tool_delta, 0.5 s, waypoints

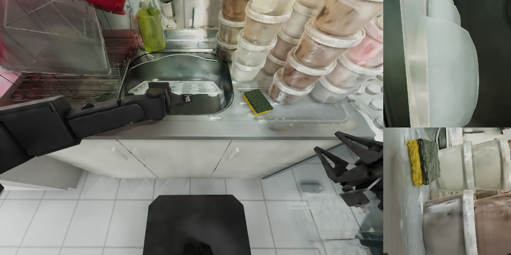R 339 330 140, -54 10 84, 7 -98 16, 64. L -107 414 389, -2 57 82, -1 82 -57, 18. Base. Camera 398, 0 87 49, 100 0 0

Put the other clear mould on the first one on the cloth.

R604504585492533504501 L498474365523509506482 B500500500
